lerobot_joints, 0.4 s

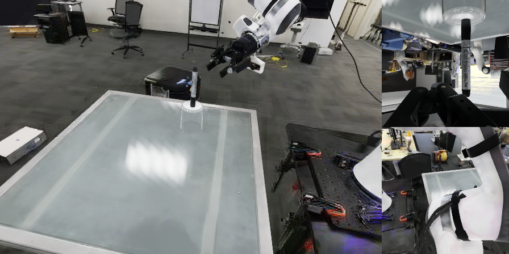R joints -27 20 -21 -126 74 100 -147, 493 -211 195, 58 70 -41, -77 64 0, 60. Camera 447 468 458, 14 -79 -59, -98 -21 5
{"j1.pos": -27.5, "j2.pos": 20.5, "j3.pos": -21.2, "j4.pos": -126.0, "j5.pos": 74.4, "j6.pos": 99.9, "j7.pos": -147.2, "grip.pos": 69}

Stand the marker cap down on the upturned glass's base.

{"j1.pos": -27.4, "j2.pos": 20.1, "j3.pos": -21.2, "j4.pos": -126.4, "j5.pos": 74.4, "j6.pos": 100.0, "j7.pos": -147.1, "grip.pos": 68}
